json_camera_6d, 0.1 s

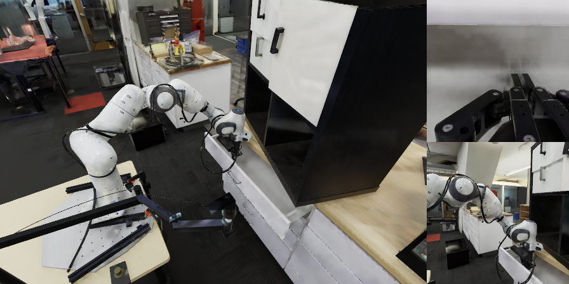R 131 101 1324, 0 78 62, -49 -54 68, 8. Camera 919, -1 -78 -62
{"arm": {"position": [0.131, 0.101, 1.324], "rotation": [-0.873, 0.301, -0.384, -0.488, -0.542, 0.684], "gripper": 0.008}}

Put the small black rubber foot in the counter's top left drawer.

{"arm": {"position": [0.131, 0.101, 1.324], "rotation": [-0.872, 0.302, -0.385, -0.489, -0.542, 0.684], "gripper": 0.003}}
